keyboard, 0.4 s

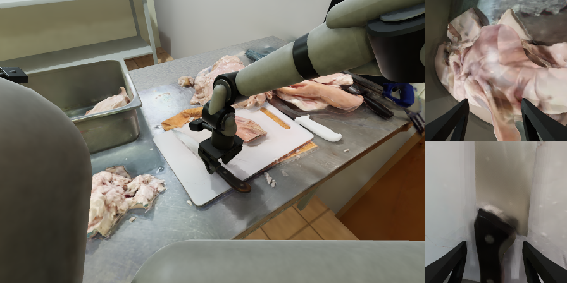R 21 474 355, -9 99 -7, 72 11 69, 55. L -565 361 430, -24 94 24, 74 33 -58, 52. Base. Camera 502, 1 73 69, 100 -2 0

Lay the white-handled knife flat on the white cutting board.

R> a1 r12 s2 l1 L> d2 r4 s4
